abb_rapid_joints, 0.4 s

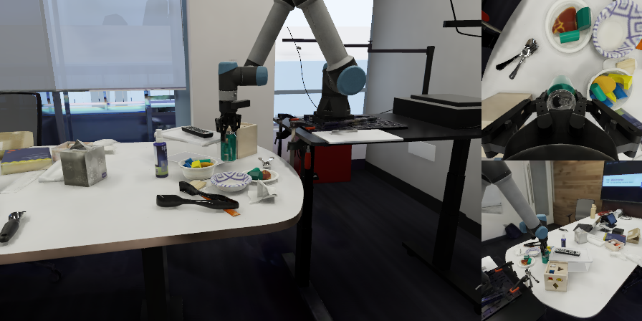R joints -185 -60 123 -153 -90 -135, 497 90 135, 0 0 -100, 77 64 0, 52. Camera 712 1554 478, -17 -94 -29, -98 18 -1
MoveAbsJ [-185.0,-60.2,123.5,-153.0,-90.1,-134.8], vmax, fine, tool0;
g_MoveTo 52.2;

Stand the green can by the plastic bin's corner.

MoveAbsJ [-185.0,-57.2,123.5,-156.1,-90.1,-134.8], vmax, fine, tool0;
g_MoveTo 12.4;
